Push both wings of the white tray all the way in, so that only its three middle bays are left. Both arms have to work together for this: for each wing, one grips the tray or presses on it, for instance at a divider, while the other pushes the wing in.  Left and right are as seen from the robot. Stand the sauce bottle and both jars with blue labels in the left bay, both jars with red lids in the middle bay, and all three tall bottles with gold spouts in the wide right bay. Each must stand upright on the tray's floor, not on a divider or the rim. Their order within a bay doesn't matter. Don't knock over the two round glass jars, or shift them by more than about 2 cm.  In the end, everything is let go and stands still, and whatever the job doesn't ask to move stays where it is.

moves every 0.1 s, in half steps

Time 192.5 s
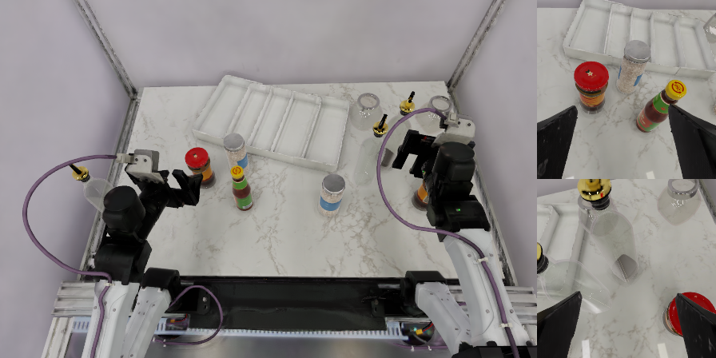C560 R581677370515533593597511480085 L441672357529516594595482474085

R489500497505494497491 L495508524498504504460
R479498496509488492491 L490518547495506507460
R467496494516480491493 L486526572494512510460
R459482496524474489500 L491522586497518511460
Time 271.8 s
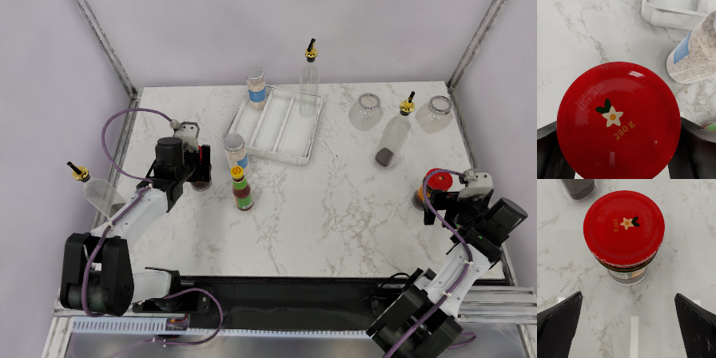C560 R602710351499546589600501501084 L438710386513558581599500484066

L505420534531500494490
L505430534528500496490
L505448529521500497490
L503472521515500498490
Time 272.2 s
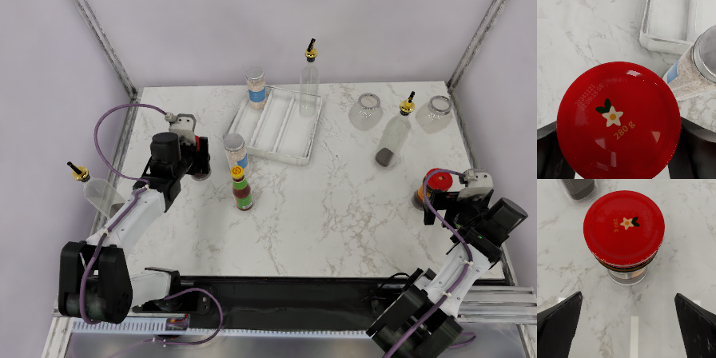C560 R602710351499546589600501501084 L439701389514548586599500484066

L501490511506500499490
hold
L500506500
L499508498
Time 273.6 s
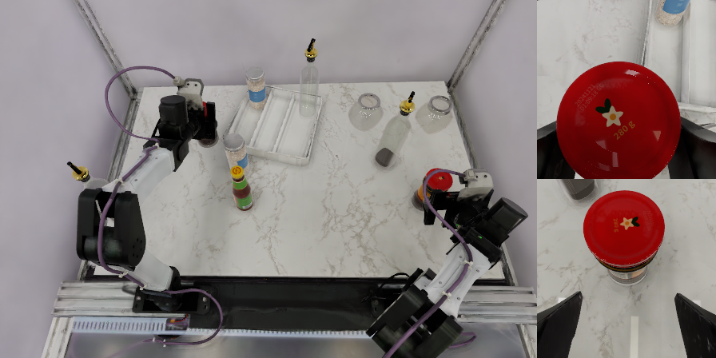C560 R602710351499546589600501501084 L444694415518545588598500480066

L565498562497514502490
L575504552494514501490
L584510547492512502490
L582512543492510502490
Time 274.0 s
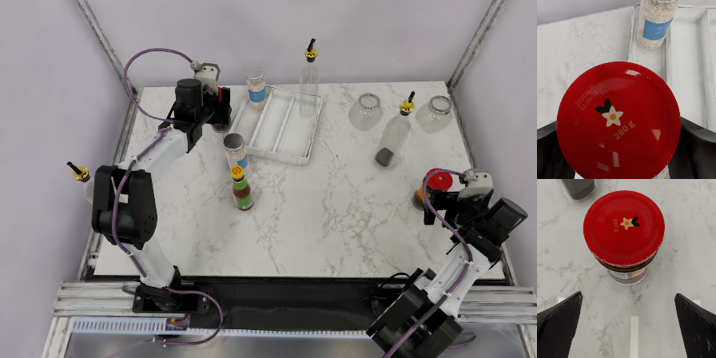C560 R602710351499546589600501501084 L456693425524543587596500473066

L580512540492506502490
L580512535492504502490
L579514533492502502490
L579514533492502502490
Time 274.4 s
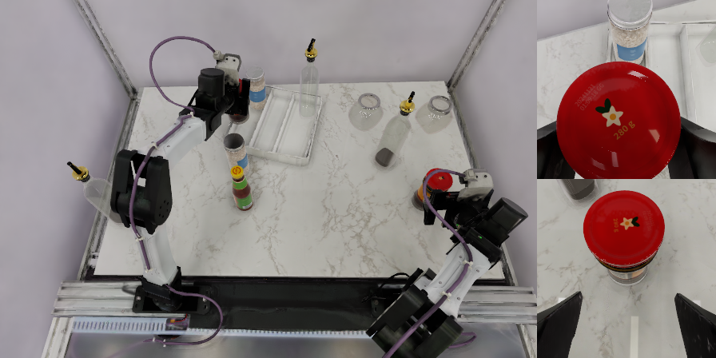C560 R602710351499546589600501501084 L469693433527544586595501469066

L577514534492502502490
L575512535492502502490
L574512536492502502490
L574514536492502502490
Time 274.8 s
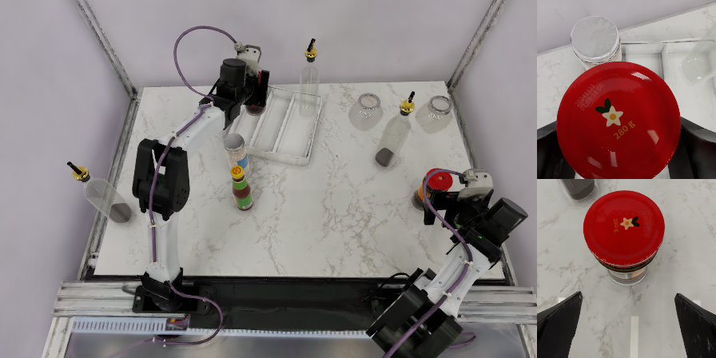C560 R602710351499546589600501501084 L482694441530543585594501467066

L574516536490502503490
L569518532490502503490
L557532523490502503490
L545546514489500504490
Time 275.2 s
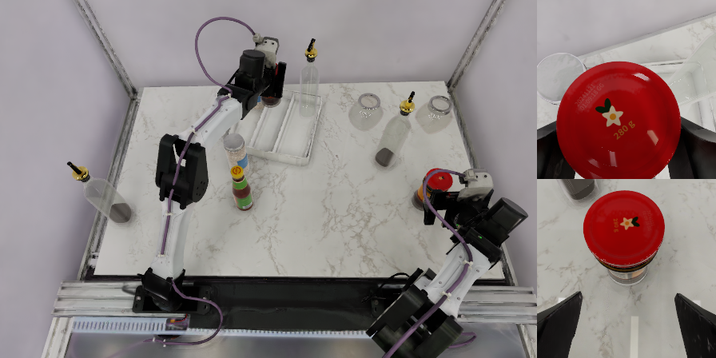C560 R602710351499546589600501501084 L493695449532543585593500464066

L522542502489498504490
L507530496490498503490
L499514489492498502490
L497496490
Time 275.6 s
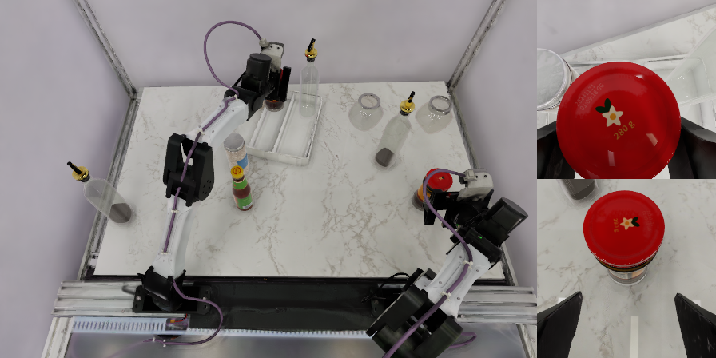C560 R602710351499546589600501501084 L495701450532546583593500464066

L498494492
L498494492
L498514492
L499532494
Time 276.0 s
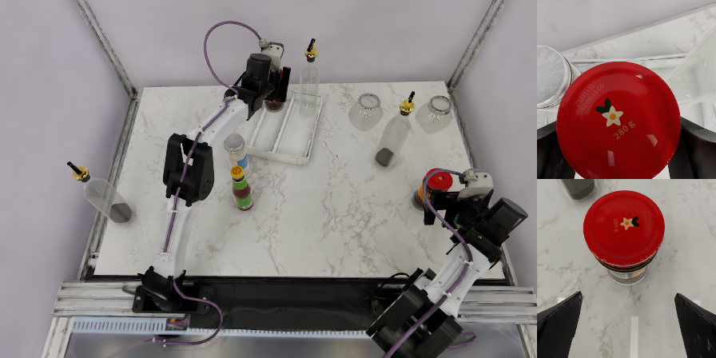C560 R602710351499546589600501501084 L495701449531546583594500465066

L499552494
L499570494
L502560495
L502548499
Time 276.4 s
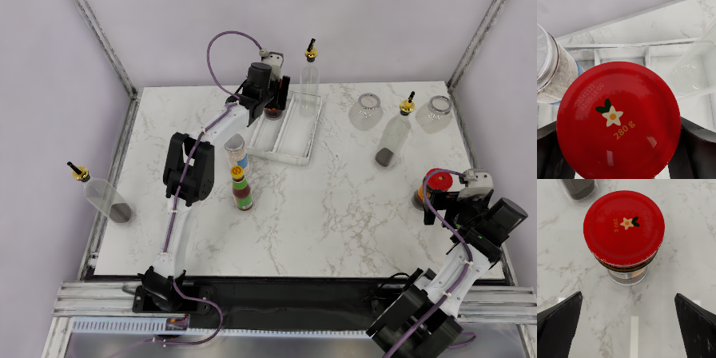C560 R602710351499546589600501501084 L494709448531549582594500465066

L505538504
L505544504
L503552501
L502556499
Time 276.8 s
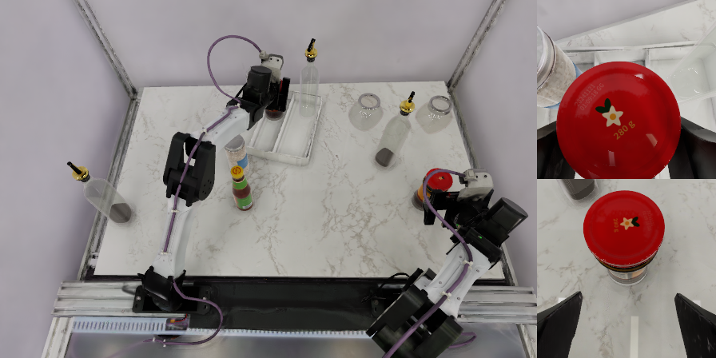C560 R602710351499546589600501501084 L495711449531546583594500465066

L502554499
L501552497
L501550497
L501550497
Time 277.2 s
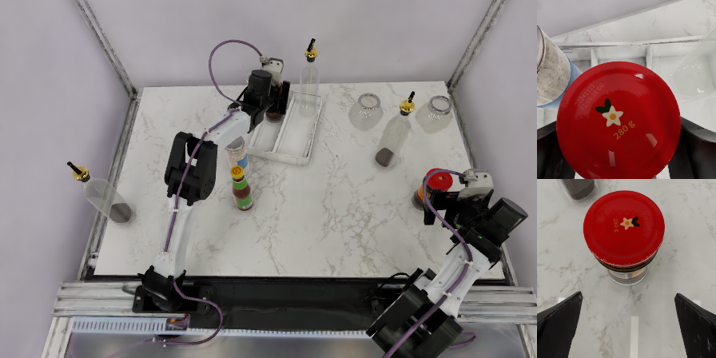C560 R602710351499546589600501501084 L495715449531546583594500465066

L501546497
L500542496
L499538494
L502534495
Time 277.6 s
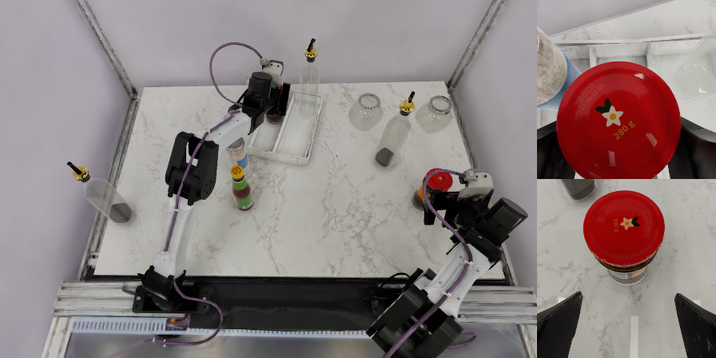C560 R602710351499546589600501501084 L495716449531546583594500465066

L500532496
L500530496
L500530496
L500524496
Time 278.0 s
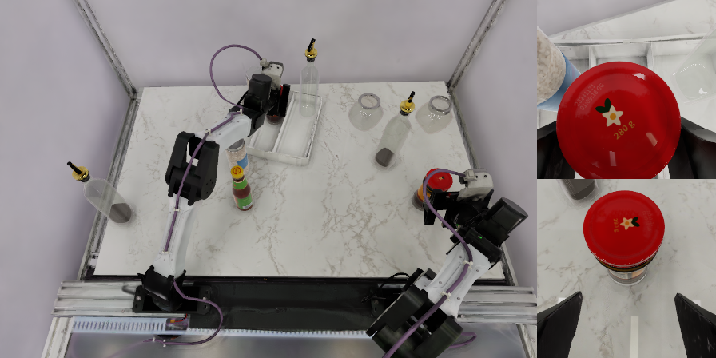C560 R602710351499546589600501501084 L495717449532545584594500465066

L499522494
L498522492495500503490
L498522492493500504490
L498522492493500504490
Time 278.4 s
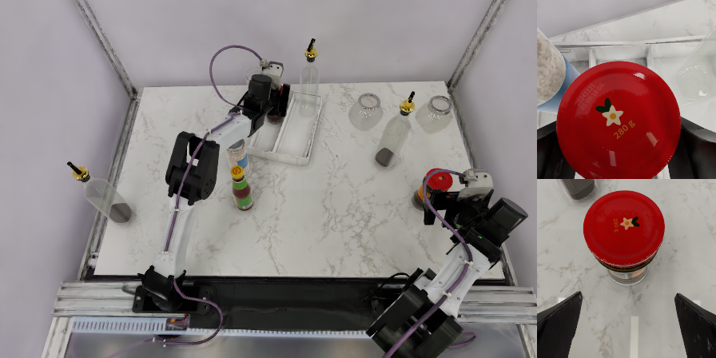C560 R602710351499546589600501501084 L495717450532544584594500465066

L498522492493500504490
L498522492493500504490
L498522492493500504490
L498522492493500504490
L498520492493500504490
L498520492493500504490
L498520492493502504490
L498520492493502504490
L498520492493502504490
L498520492493502504490
L498520492493500504490
L498518492495500503490
L498518492495500503490
L498518492495500503490
L498506492495500503514
L498494492495500503514
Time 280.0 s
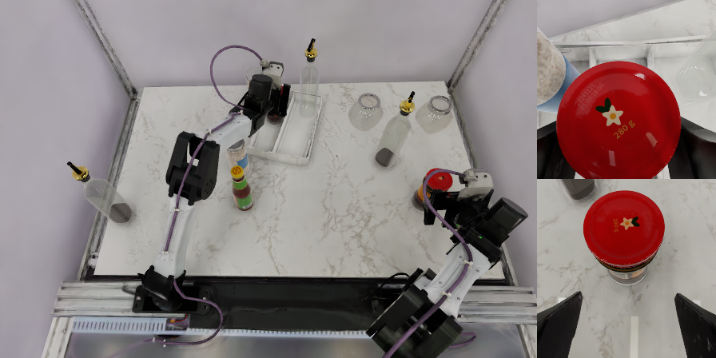C560 R602710351499546589600501501084 L495718449531545584594500465071

L498494492495500503515
L501478502
L502456512509500495500
L504448519512500493500
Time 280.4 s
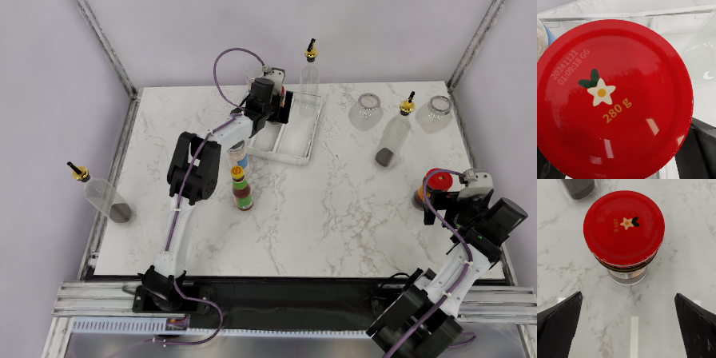C560 R602710351499546589600501501084 L494723446530552580594501465080

L504448519514500492500
L504448519514500492500
L499440507514498492500
L494434494514498492500
L488424479512498493500
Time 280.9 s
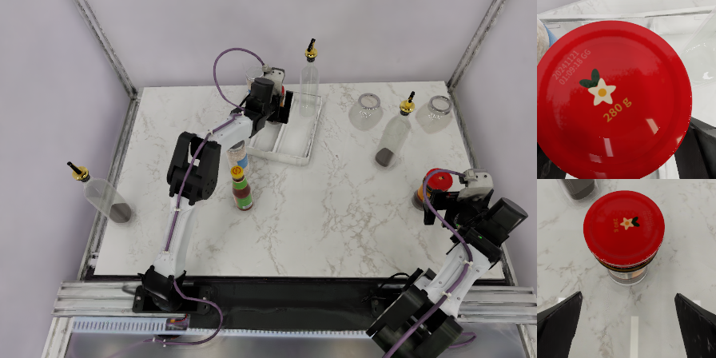C560 R602710351499546589600501501084 L494723445529552580594501465080

L484414463513500495500
L483394461515500494500
L485384462514500492500
L489378465514500492500
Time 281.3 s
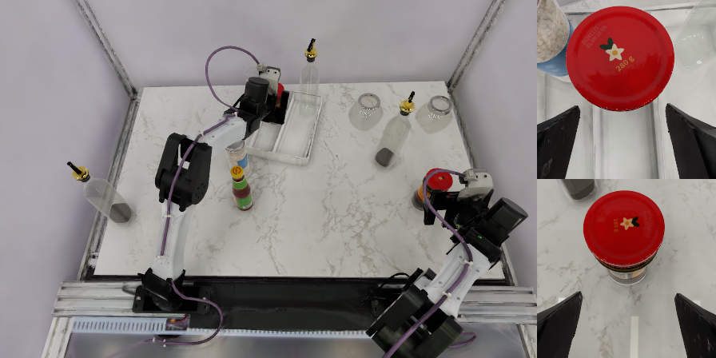C560 R602710351499546589600501501084 L491714440530550581594501465080

L490382462510500494500
L482388448507502496505
L473394437503504498505
L459416424502510499500
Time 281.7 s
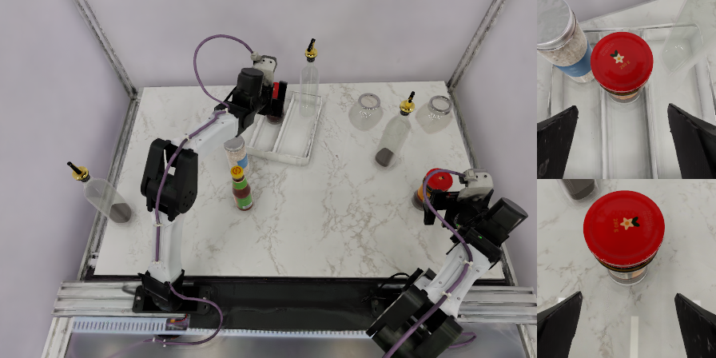C560 R602710351499546589600501501084 L489698434532547583593500464084

L449434418500516500500
L444454417500520500500
L440468419500524500500
L433474423502526499500
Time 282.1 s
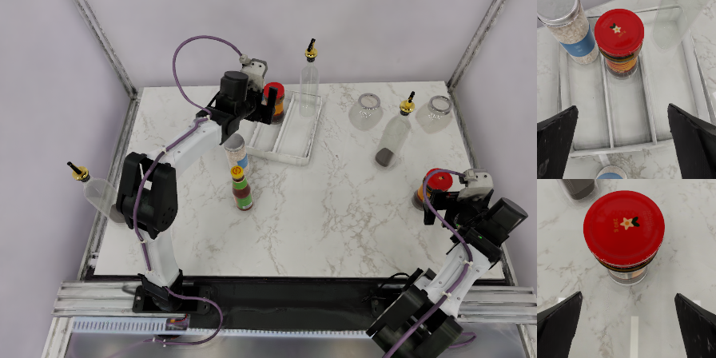C560 R602710351499546589600501501084 L483692422538548579590499457084

L435476422503528501500
L438474420504530500500
L444474417504534500500
L445480416503534498500
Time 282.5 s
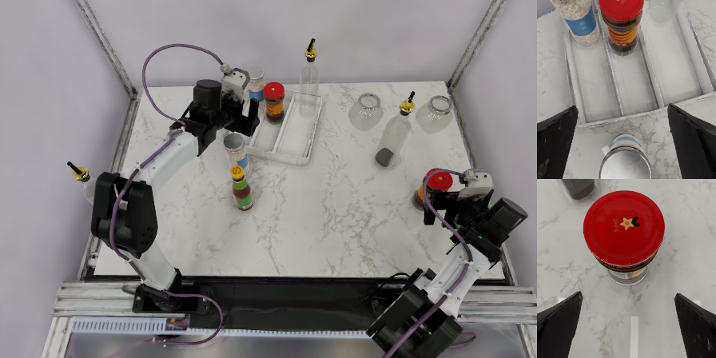C560 R602710351499546589600501501084 L473689411547547574585499447084

L444490414502534499500
L445502412502536499500
L447508411500536500500
L447524415500536500500
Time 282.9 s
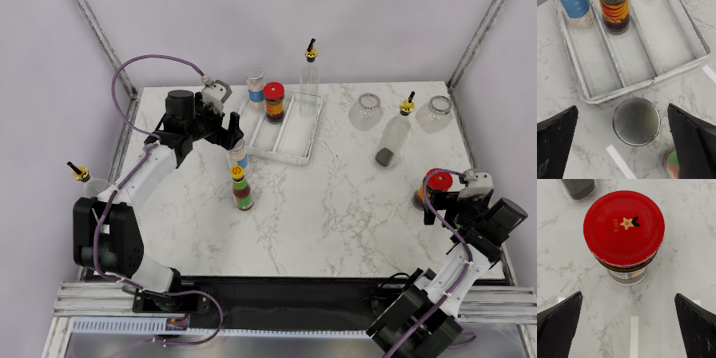C560 R602710351499546589600501501084 L463688401556547568577500437084

L450538420502536499500
L455550424501536497500
L472540442499528498500
L486538455501526497500
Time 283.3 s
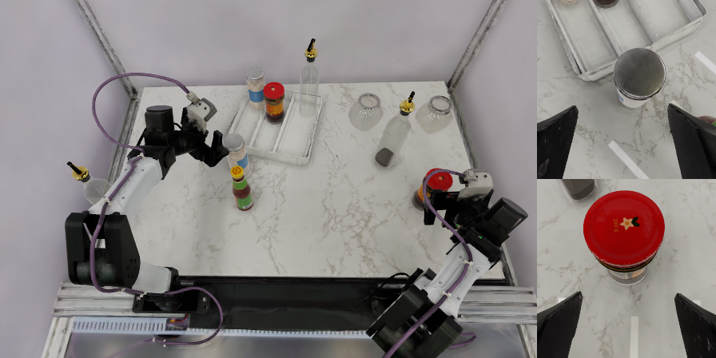C560 R602710351499546589600501501084 L455695393563548561570499429084

L495536464505522497500
L493544467502520496500
L488538475504516495500
L493522483507514496500
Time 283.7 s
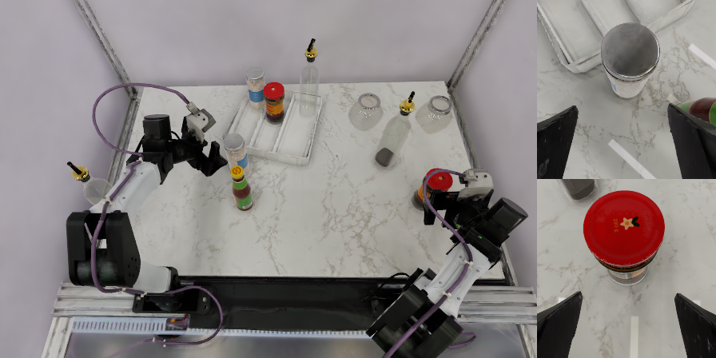C560 R602710351499546589600501501084 L453700389567549556565498424084

L502520492507512496500
L508524493504510495500
L511524499502508496500
L512526498502506496500
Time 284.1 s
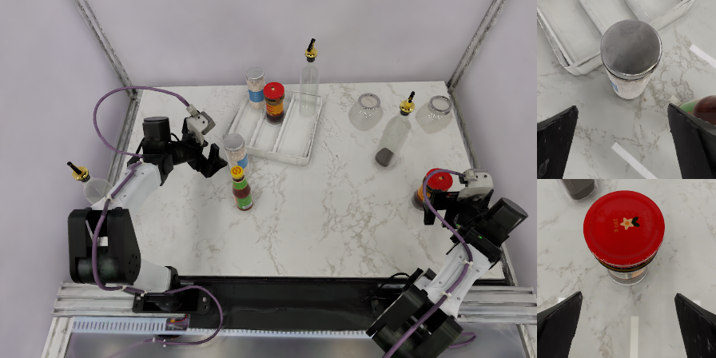C560 R602710351499546589600501501084 L453702390568547556564499423084

L515524498501506497500
L512524498501506497500
L511520496500506496500
L509516492500506496500
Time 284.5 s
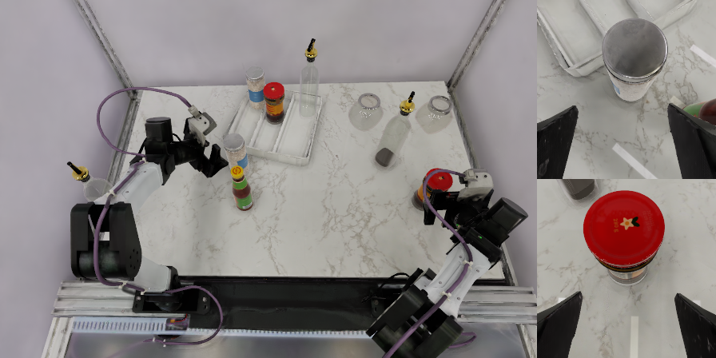C560 R602710351499546589600501501084 L454704391568547556563500423084

L508512491
L507512489
L508512486
L508512486498504497500
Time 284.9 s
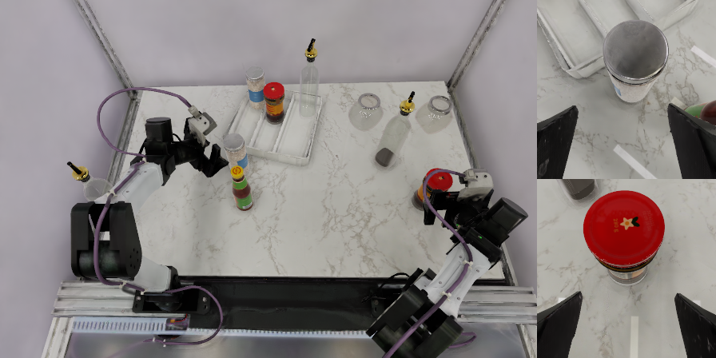C560 R602710351499546589600501501084 L454704391569546556563500422084

L506512487
L505506493
L505498497
L503496501
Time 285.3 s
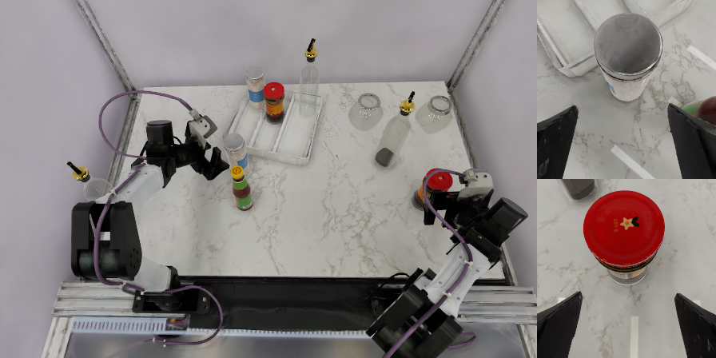C560 R602710351499546589600501501084 L455706390570546555562499422084

hold
hold
hold
L516508507
L530516517
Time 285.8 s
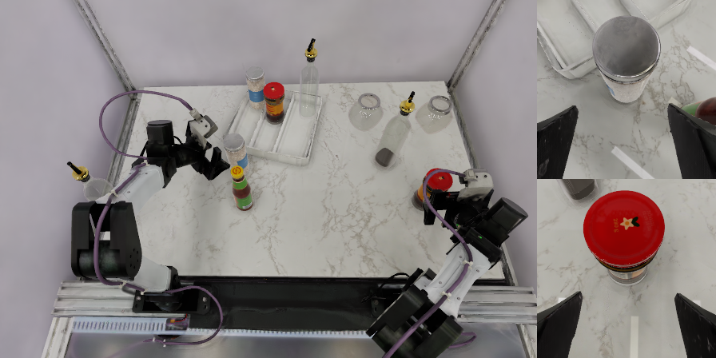C560 R602710351499546589600501501084 L456706390571545554561499421084

L545526527
L543534535
L536530544501492502500
L531522551504490502500
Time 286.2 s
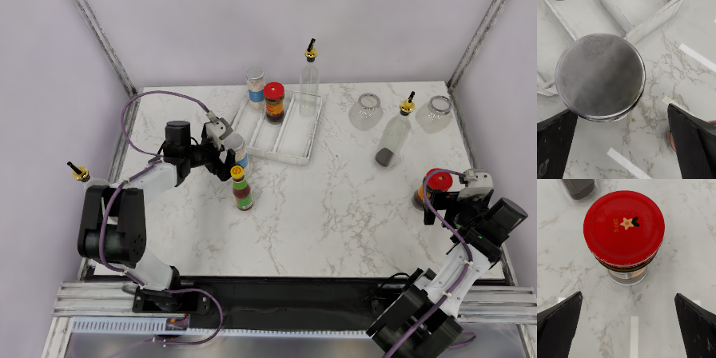C560 R602710351499546589600501501084 L465712392573547550558496419084

L524510551506490503500
L520500551508490502500
L510488542508490502500
L500482537507490501500
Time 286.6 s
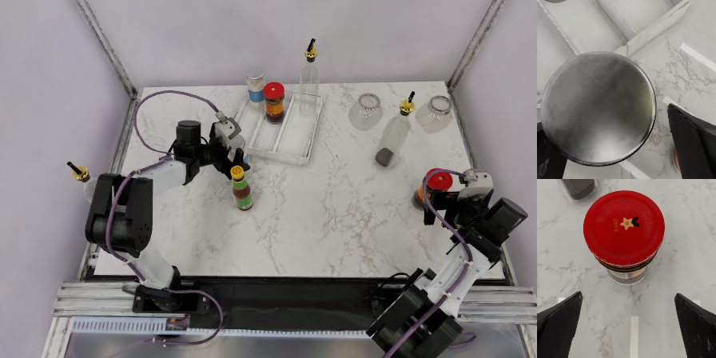C560 R602710351499546589600501501084 L469716395572547550559496419084

L494482531507492501500
L492482527507492501500
L492484527508492502500
L491484526505492502500
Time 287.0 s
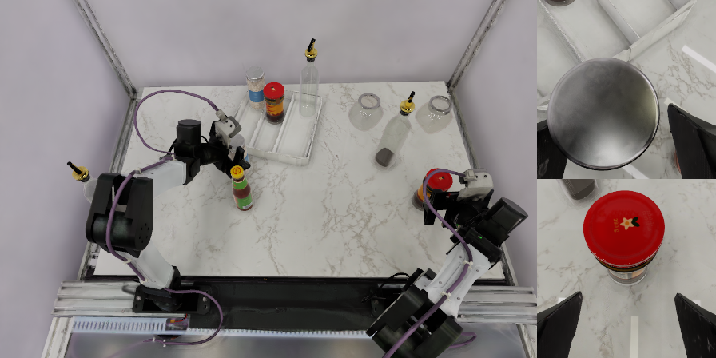C560 R602710351499546589600501501084 L469715396572547552560497420084

L492486523505494502500
L493490516504496502500
L495498507501496502460
L496504500498498501460
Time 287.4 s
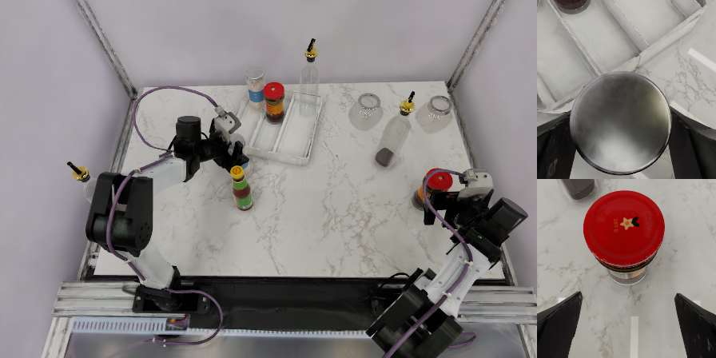C560 R602710351499546589600501501084 L468713398570546554561499421066

L497504499498500501460
L499504498500500500460
L501504497500500500460
L501504497500500500460
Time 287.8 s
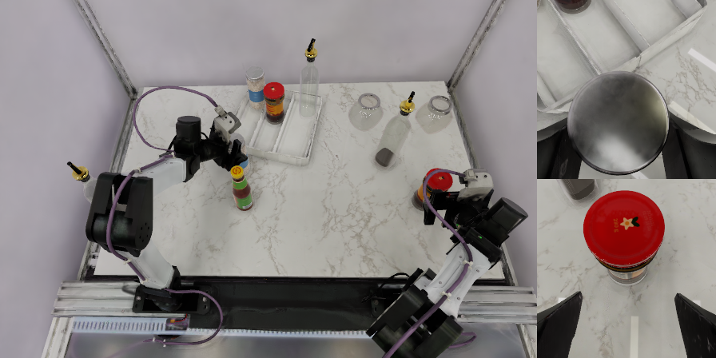C560 R602710351499546589600501501084 L468713398570546555562499421060

L499490498
L499478498
L499456498
L499434498
L501412497
L502390499506502499490
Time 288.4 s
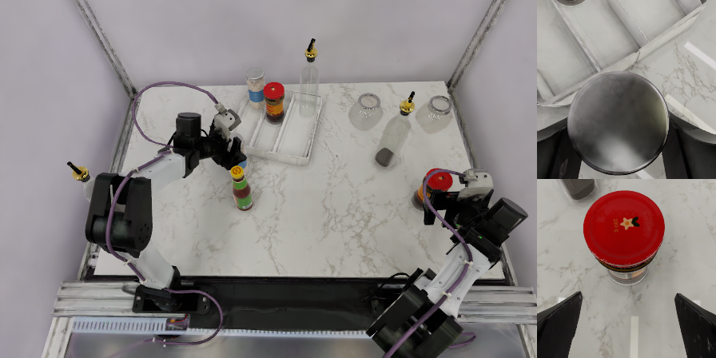C560 R602710351499546589600501501084 L467711398569551552562496422060

L504380502511502496490
L505380504513504495490
L504408500513504495490
L505432497511504496490
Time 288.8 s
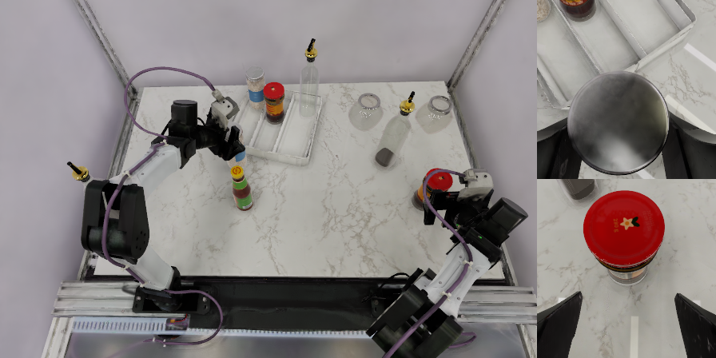C560 R602710351499546589600501501084 L468702399569550553563496422060

L506448494511504496490
L508448498513504495490
L508444502515504494490
L506442503516504496490
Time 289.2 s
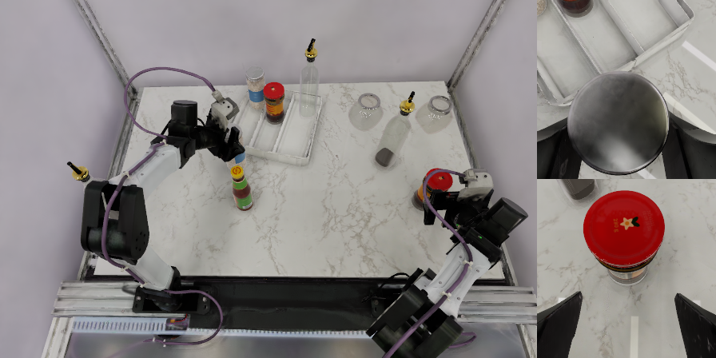C560 R602710351499546589600501501084 L467701398568551552563495422060

L506446503516504496490
L507456505513504495490
L507474505509502495490
L506492503
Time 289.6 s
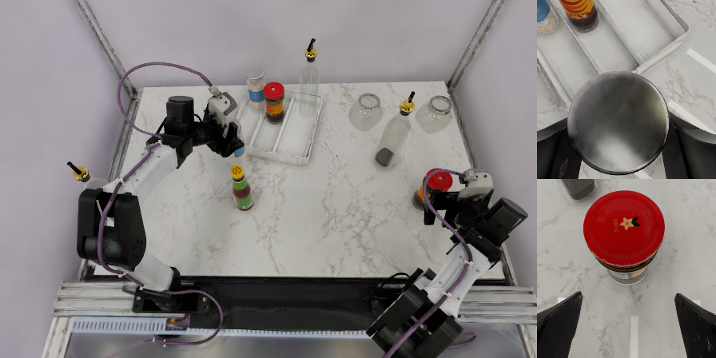C560 R602710351499546589600501501084 L468695398569547555562499422060

L504502502
L502502503
L502504503
L503506501
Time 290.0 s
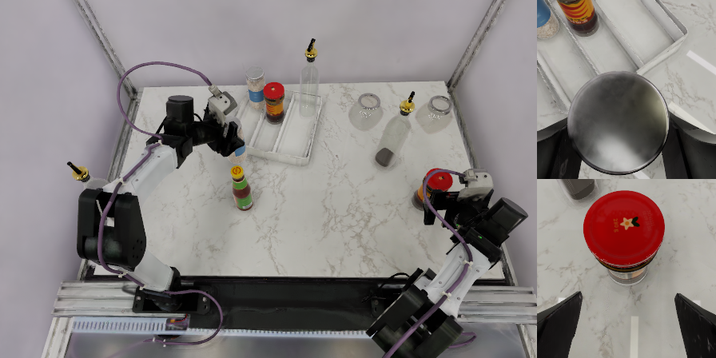C560 R602710351499546589600501501084 L468694398570546555562500421060

L500508500
L499510498
L499510498
L501512497
L501512497
L499512498
L499512498
L497512499
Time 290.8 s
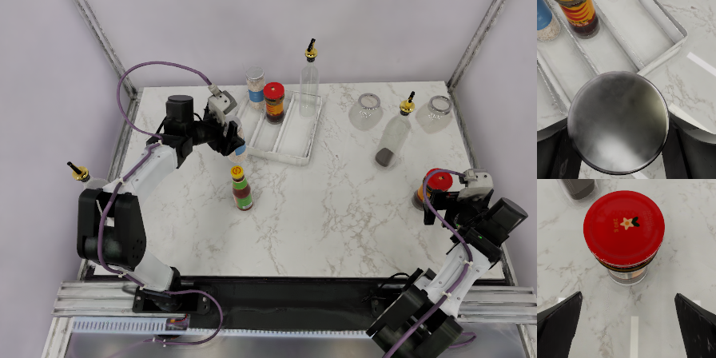C560 R602710351499546589600501501084 L468694399570545555562500421060

L499510498
L499510498
L498508497
L498506497
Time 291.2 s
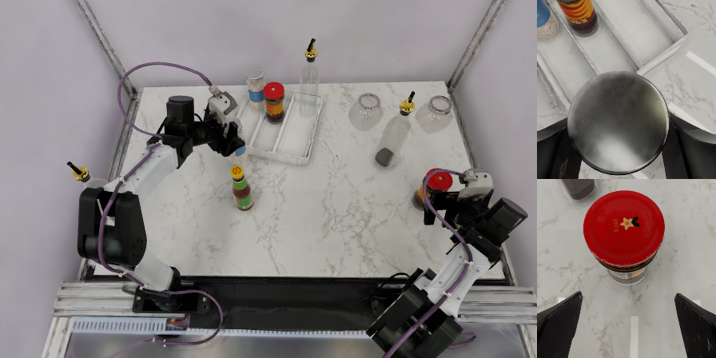C560 R602710351499546589600501501084 L468695398570546555562499421060

hold
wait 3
L501488518500496500490
L502478536500490500490
L504470564501484502490
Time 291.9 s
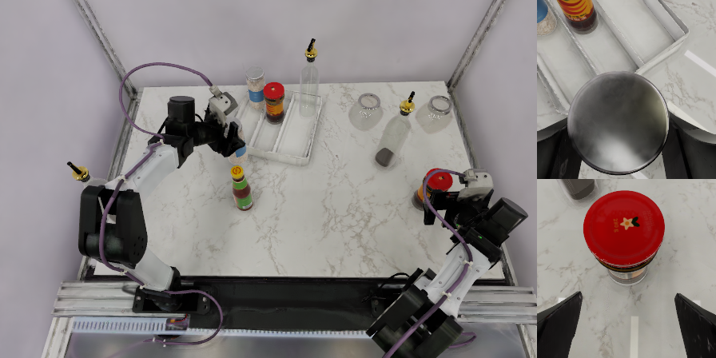C560 R602710351499546589600501501084 L468696400570547555563497422060

L505458589503476501490
L506454591504476502490
L507464590503476501490
L507474590501474502490
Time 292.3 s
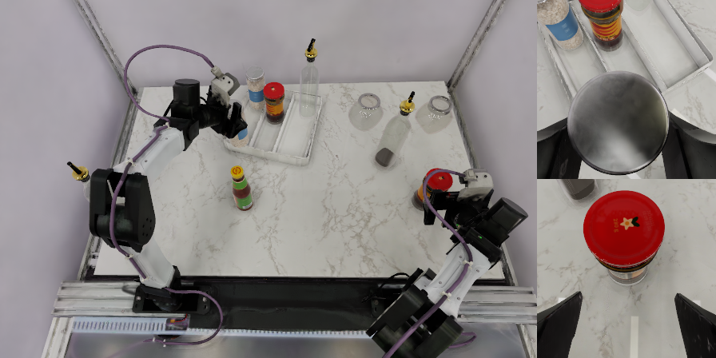C560 R602710351499546589600501501084 L469692413564546562570498428060

L508482592501474502490
L509482596501472502490
L510480598501472502490
L509474596503472501490
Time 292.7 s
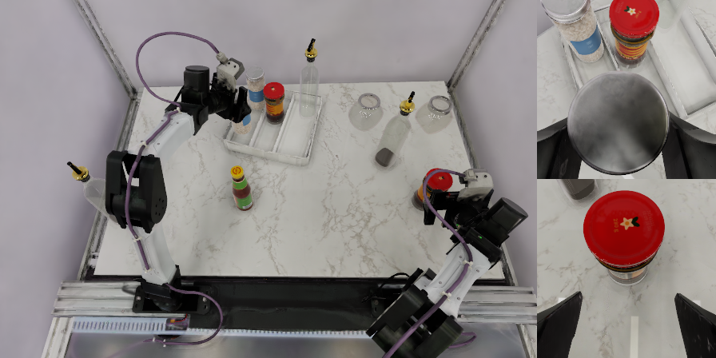C560 R602710351499546589600501501084 L471694427557547567577498436060

L510474598504472502490
L510476595504472502490
L511478588504474502490
L507494569503476501490
